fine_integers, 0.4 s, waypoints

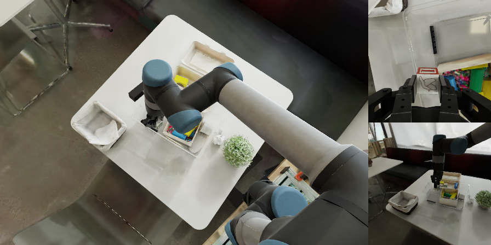R 494 141 175, -6 20 -98, 15 -97 -21, 28. Camera 274 197 945, 19 -16 -97, -64 -77 0
49401,14097,17467,-29273,-2282,716,2781

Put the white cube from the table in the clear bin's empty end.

57230,11145,16615,-28527,-4640,810,19
